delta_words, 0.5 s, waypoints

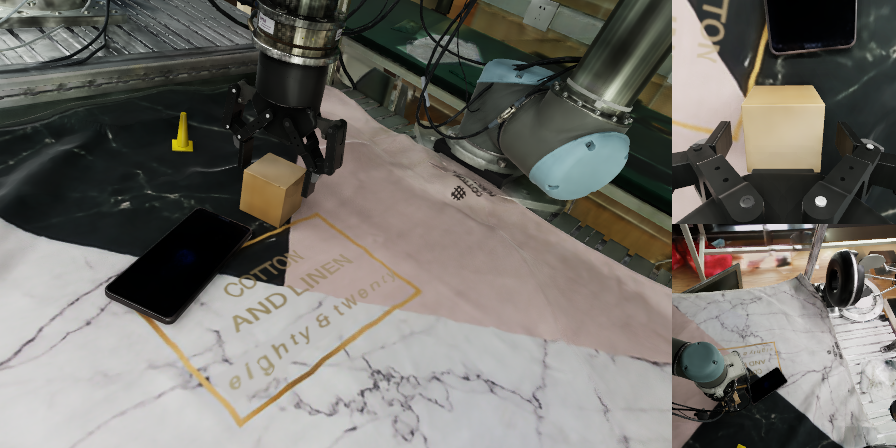R -6 324 491, 0 100 0, -90 0 43, 87. Camera 370, 13 60 79, 98 -22 0

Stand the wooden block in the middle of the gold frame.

R down 6 tipaway 0 close 43
